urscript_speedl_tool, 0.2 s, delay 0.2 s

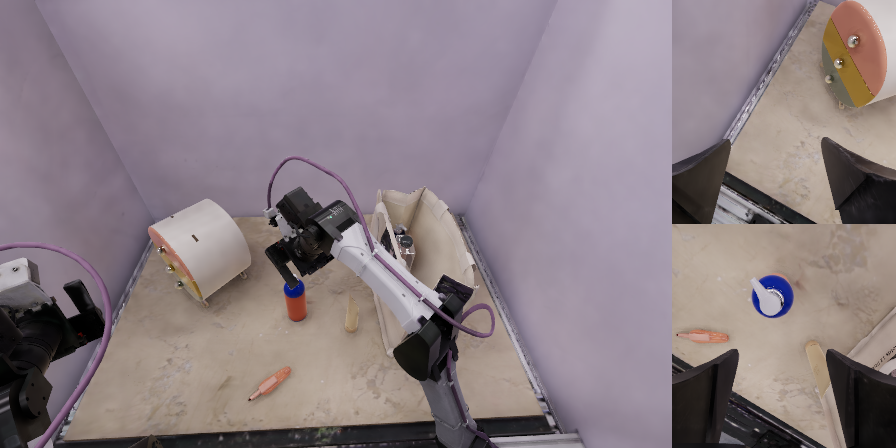R -63 612 437, -32 88 35, 73 0 68, 83. L -455 510 253, -47 43 78, 86 0 51, 87. Camera 839, 1 71 70, 100 -2 0

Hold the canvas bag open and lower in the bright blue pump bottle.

speedl(in_tool([0.002, 0.002, -0.002, 0.01, -0.02, 0.00]), a=5) # right
rq_move(7) # right
speedl(in_tool([0.000, 0.000, 0.000, 0.00, 0.00, 0.00]), a=5) # left
rq_move(0) # left
